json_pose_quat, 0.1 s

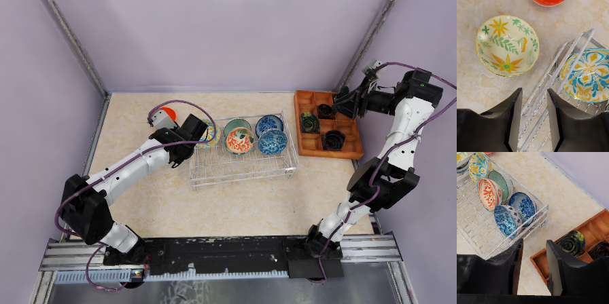R 383 -364 338, 59 74 -32, 78 -63 -2, 30. L 338 161 182, 68 37 -63, 62 -75 23, 27. Camera -137 7 924, 51 -3 -86, -3 -100 2
{"right": {"position": [0.383, -0.364, 0.338], "rotation": [0.259, -0.735, -0.344, -0.523], "gripper": 0.030}, "left": {"position": [0.338, 0.161, 0.182], "rotation": [0.041, -0.833, -0.350, -0.427], "gripper": 0.027}}

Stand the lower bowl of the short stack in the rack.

{"left": {"position": [0.327, 0.214, 0.155], "rotation": [0.057, -0.779, -0.488, -0.389], "gripper": 0.026}}
